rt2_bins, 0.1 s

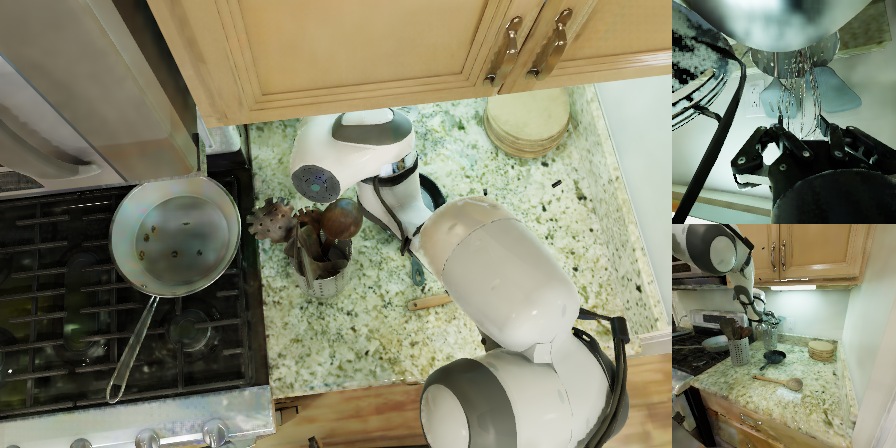R 838 80 268, 87 -14 -47, 18 98 4, 63. Camera 263 112 1104, 31 -1 -95, -5 -100 -1

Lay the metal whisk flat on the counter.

0 128 128 128 128 128 128 190
